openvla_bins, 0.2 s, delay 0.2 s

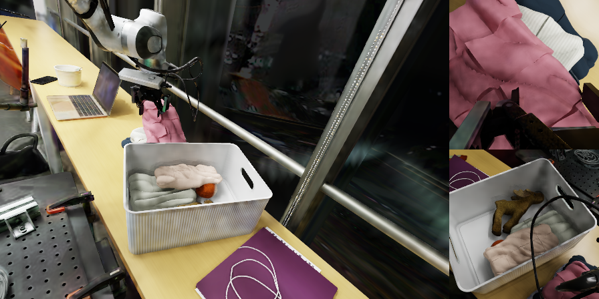R -284 -129 856, -20 84 51, -96 -27 7, 69. Camera 548, 21 -84 -49

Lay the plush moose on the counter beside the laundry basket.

137 124 107 118 144 133 203
